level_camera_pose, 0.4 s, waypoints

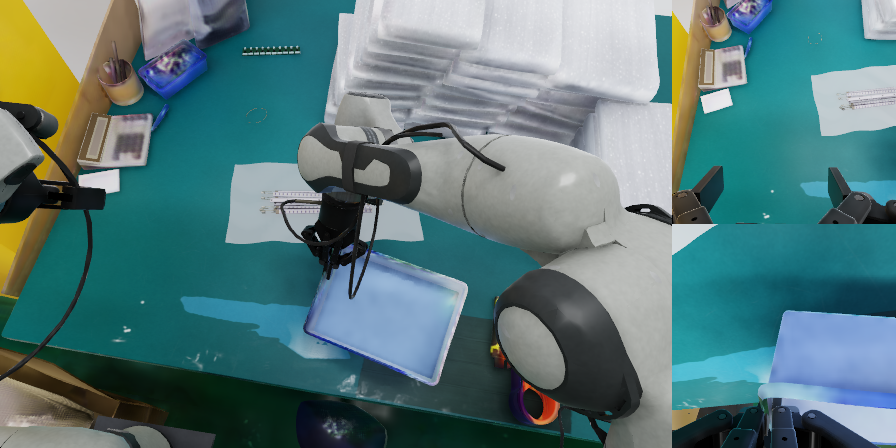R -16 852 319, -17 81 -56, 94 -3 -33, 6. L -372 564 327, 5 88 47, 99 1 -13, 88. Camera 957, 0 90 45, 100 0 0
R496713330483581444594497467006 L407641332505588547599501487088

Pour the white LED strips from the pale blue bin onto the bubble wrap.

R497726326474567430594500465000
